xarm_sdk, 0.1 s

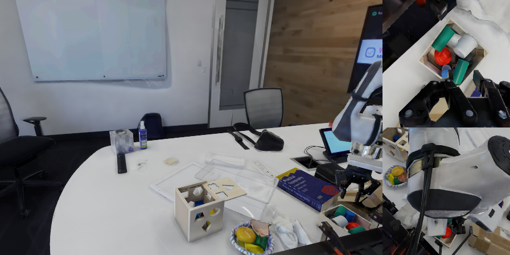R 334 -170 141, -9 15 -98, 70 71 4, 41. Camera -147 609 661, 90 -28 -35, -29 -96 3
arm.set_servo_cartesian([333.7, -169.5, 141.2, 177.6, -9.8, 135.8])
arm.set_gripper_position(397)

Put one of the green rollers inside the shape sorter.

arm.set_servo_cartesian([332.6, -168.5, 142.3, 177.2, -9.8, 135.6])
arm.set_gripper_position(390)
